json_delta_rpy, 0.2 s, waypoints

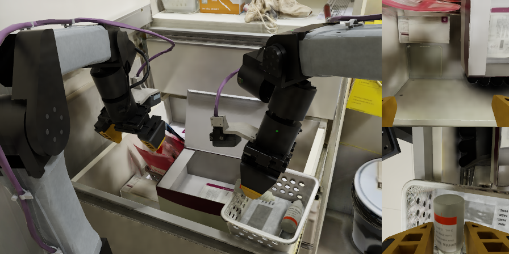R 175 -13 -156, -20 32 -93, 92 -26 -29, 22. L 306 235 -163, 20 -6 -98, -26 -96 0, 82. Camera -241 -10 239, 82 18 -54, 16 -98 -9

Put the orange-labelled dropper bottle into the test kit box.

{"right": {"position": {"x": -3.1, "y": -10.9, "z": 9.1}, "rotation": {"roll": -1.4, "pitch": -0.4, "yaw": 1.5}, "grip": 0.20}, "left": {"grip": 0.87}}
